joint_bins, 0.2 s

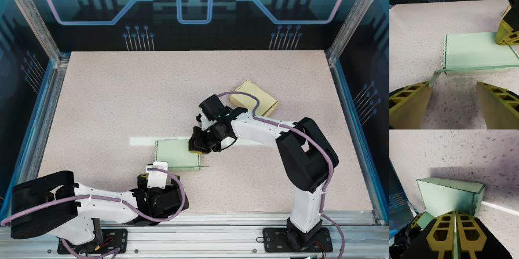R joints 37 108 69 -28 -27 42, 283 8 52, -2 57 -82, 2 -82 -57, 0. L joints -74 83 24 -8 -51 -59, 190 111 39, 82 -3 -57, -5 -100 -2, 74. Camera -163 7 951, 50 -1 -86, -1 -100 0

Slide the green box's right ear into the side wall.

128 128 128 128 128 128 0 128 126 127 126 128 126 187
